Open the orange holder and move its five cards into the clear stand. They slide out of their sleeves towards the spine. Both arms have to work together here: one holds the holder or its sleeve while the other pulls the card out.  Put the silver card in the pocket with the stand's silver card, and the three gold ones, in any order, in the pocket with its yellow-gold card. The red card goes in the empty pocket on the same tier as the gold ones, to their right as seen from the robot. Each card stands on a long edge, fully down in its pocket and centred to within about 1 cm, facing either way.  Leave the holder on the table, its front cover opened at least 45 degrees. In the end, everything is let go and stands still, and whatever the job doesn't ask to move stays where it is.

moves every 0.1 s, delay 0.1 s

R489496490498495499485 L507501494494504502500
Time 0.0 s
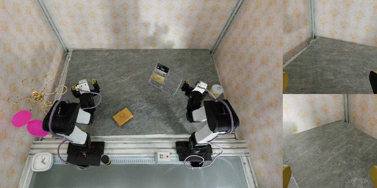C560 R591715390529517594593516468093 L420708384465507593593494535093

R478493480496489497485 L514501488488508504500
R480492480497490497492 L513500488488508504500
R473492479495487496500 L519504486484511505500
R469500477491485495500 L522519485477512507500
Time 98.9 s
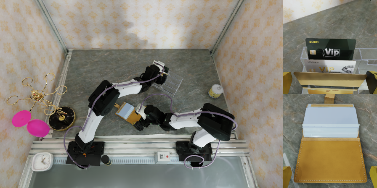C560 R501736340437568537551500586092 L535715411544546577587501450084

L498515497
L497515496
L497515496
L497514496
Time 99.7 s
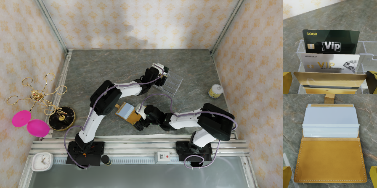C560 R501736340437568537551500586092 L535720411544546577587501450084

L498509496
L498508496
L498508496
L498509496
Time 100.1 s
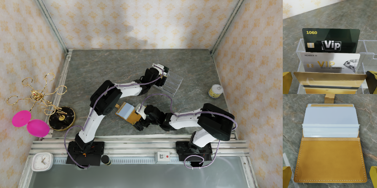C560 R501736340437568537551500586092 L535720411544546577587501450084

L498507496
L500504497
L500502498
hold
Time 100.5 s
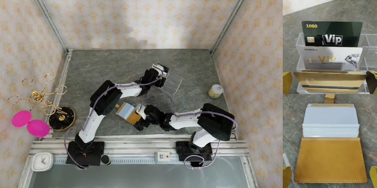C560 R501736340437568537551500586092 L534722410543547577587501450084

hold
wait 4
L501499500499500500514
L501499500499500500509
L500499500500500501507
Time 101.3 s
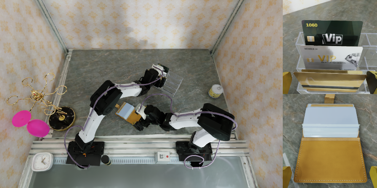C560 R501736340437568537551500586092 L534723410543547577587501451088

hold
hold
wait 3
L499492497
L497485493
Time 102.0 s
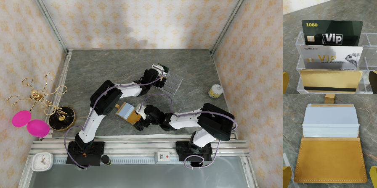C560 R501736340437568537551500586092 L534723410543548577587501451092

L492473486
L487460480
L479458474499500497500
L476459472498500495500
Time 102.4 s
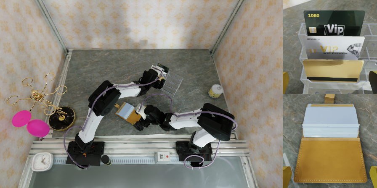C560 R501736340437568537551500586092 L531722407542551575587502450092

L469470472492499493500
L463483473486499493500
L468490477486499493500
L462491480483498492500
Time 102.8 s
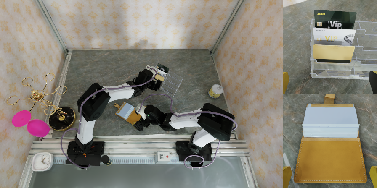C560 R501736340437568537551500586092 L524716398544555571587495450092

L459491479481498491500
L467491481484499492500
L467490479482500492500
L466492476480500491500
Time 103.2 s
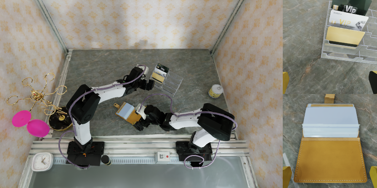C560 R501736340437568537551500586092 L513716394546563563587482455092

L472494477483501493500
L468495475481500492500
L467495472479501491500
L473496474483501493500
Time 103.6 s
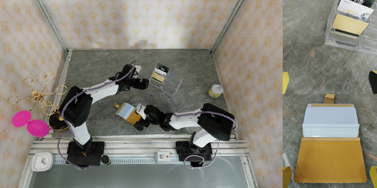C560 R501736340437568537551500586092 L504715390550570552586469460092

L470495471482500492500
L471496466480501491500
L467499460477502490500
L464500460476501490500
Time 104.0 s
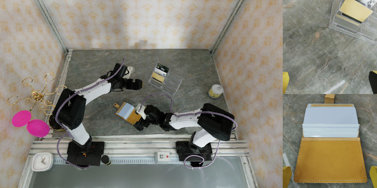C560 R501736340437568537551500586092 L495716385554574540584456467092

L468504456476502490500
L472507454476502490500
L474510454477502490500
L476510455478503490500
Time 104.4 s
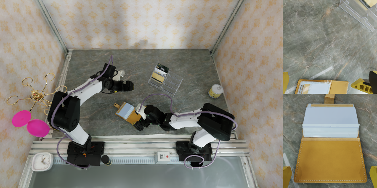C560 R501736340437568537551500586092 L484719377560577524580443481092

L485504464485504492500
L489503466487504493500
L492504468489504493500
L490506469488503494500
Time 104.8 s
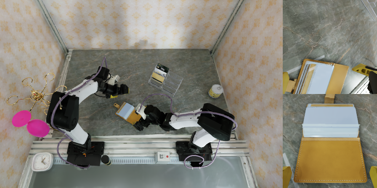C560 R501736340437568537551500586092 L479723369564576512577436491092

L492504474491503495500
L495503477492503495500
L496504477492503496500
L495505477492502496500
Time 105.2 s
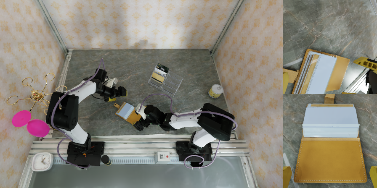C560 R501736340437568537551500586092 L476725366567574507574433495092

L495506478491502497500
L496507478491502497500
L496507479491502497500
L496509478491502497500
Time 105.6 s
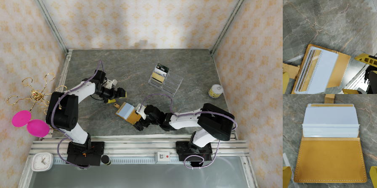C560 R501736340437568537551500586092 L476726363568573505574432496092

L496508479491501497500
L497506481492501497500
L498504483493501498500
L499503484494502498500
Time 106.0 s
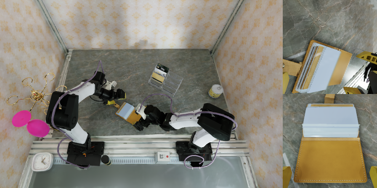C560 R501736340437568537551500586092 L475727362568573503573432498092

L499503485494502498500
L499503485494502498500
L499503486494501498500
L499502490496501499500
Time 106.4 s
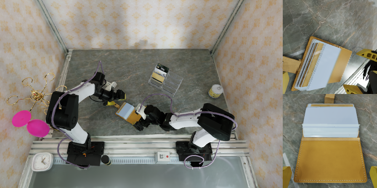C560 R501736340437568537551500586092 L475728360569572501572431499092

L499500495
hold
hold
hold
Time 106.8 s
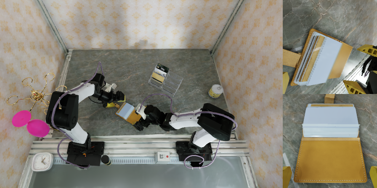C560 R501736340437568537551500586092 L475728358570572498572430501092

L500499502
L500499502
L500499502
L500499502
L501499502
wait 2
R501503499 L503503500501499499460
R501507499 L506507499501499498460
R501510499 L508510498500499498460
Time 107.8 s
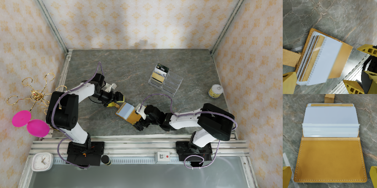C560 R501736340437569537551500586092 L475728357570572498572430501063

R500509501 L510511497500500497475
R497504502 L510511498500500497485
R495501503502500503500 L510511497501500497500
R495500503502500503500 L509511498
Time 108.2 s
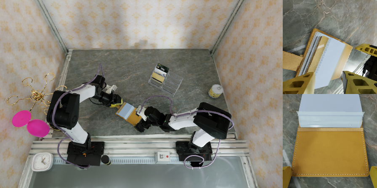C560 R503741339439571536551500586092 L475731357571571498571429502028

R495500503502500503500 L508510499
R497502502 L508509500
R499505501501500501500 L507508499
R501507500 L506507499
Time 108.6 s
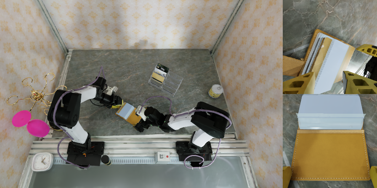C560 R502741340438569537551500586092 L476734356571570498570429502028

R503509498499500498500 L506506499
R506512496498499497500 L506506499
R508514495498500495500 L505507498
R508514495498500495500 L505506497
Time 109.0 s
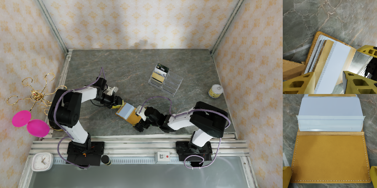C560 R501741340437568537551500586092 L477735357571570499570429501028

R508514496498500495500 L505504497
R509514496497500495500 L505503498
R509514496497500495500 L505502498
R509514496497500495500 L504502498
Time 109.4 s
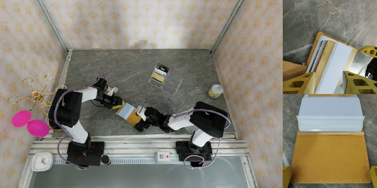C560 R501741340437568537551500586092 L477736357572570499570428501028

R508513495497500495500 L504503497
R508513495498500495500 L504502498
R508513495498500495500 L502502498
R509513496497500495500 L501502498
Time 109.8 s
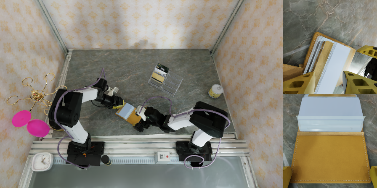C560 R501741340436567538551500586092 L478736356573569499569427501028

R509513497497500495500 L499503498
R508513496497500495500 L499503499
R508513495497499495500 L499503498
R508513495498500495500 L498502498
